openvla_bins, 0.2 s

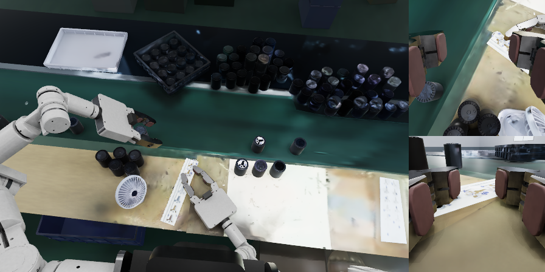R -75 174 1340, -57 -70 44, 82 -47 32, 56. L -207 -10 1163, 53 23 82, 30 85 -43, 94. Camera 1278, 1 -48 -88

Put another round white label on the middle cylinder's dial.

128 128 128 128 128 128 141 128 128 128 128 128 128 243
